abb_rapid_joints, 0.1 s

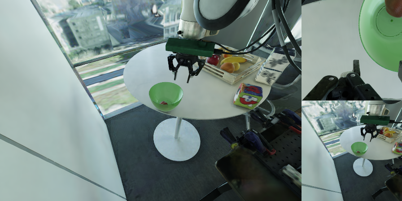R joints 21 8 5 -128 5 138 71, 488 254 135, 0 9 -100, 75 66 6, 51. Camera 153 539 448, 65 -26 -71, -44 -90 -8
MoveAbsJ [21.0,8.0,5.2,-127.9,5.5,138.2,70.8], vmax, fine, tool0;
g_MoveTo 51.4;

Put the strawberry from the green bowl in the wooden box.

MoveAbsJ [23.6,11.3,6.1,-124.2,3.2,137.0,76.3], vmax, fine, tool0;
g_MoveTo 51.1;
